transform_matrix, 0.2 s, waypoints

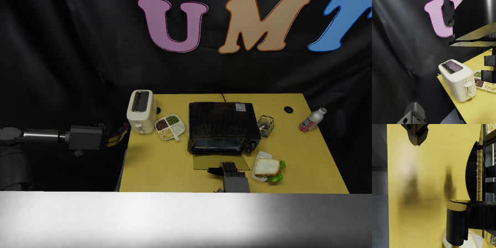R 252 -164 137, 11 23 -97, -84 53 3, 124, tips -60 -29 152, -105 -173 145, -81 -194 141, -6 -90 64. L 462 382 306, 84 33 -44, 33 -94 -7, 128, tips -62 48 146, -95 191 126, -74 219 119, -11 105 32. Base. Camera 61 0 970, 53 1 -85, 1 -100 0
right matrix: -0.524 -0.845 0.105 0.252 -0.815 0.534 0.227 -0.164 -0.248 0.033 -0.968 0.137; gripper: 0.124; thumb: -0.060 -0.029 0.152; index: -0.105 -0.173 0.145; middle: -0.081 -0.194 0.141; ring: -0.006 -0.090 0.064
left matrix: 0.436 0.335 0.835 0.462 0.091 -0.940 0.329 0.382 0.895 -0.068 -0.440 0.306; gripper: 0.128; thumb: -0.062 0.048 0.146; index: -0.095 0.191 0.126; middle: -0.074 0.219 0.119; ring: -0.011 0.105 0.032
base: 0.000 0.000 0.000

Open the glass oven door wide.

right matrix: -0.529 -0.844 0.088 0.244 -0.813 0.534 0.230 -0.164 -0.241 0.051 -0.969 0.128
left matrix: 0.436 0.335 0.835 0.462 0.090 -0.940 0.329 0.382 0.895 -0.068 -0.440 0.306; thumb: -0.061 0.048 0.146; index: -0.095 0.192 0.126
base: 0.000 0.000 -0.001
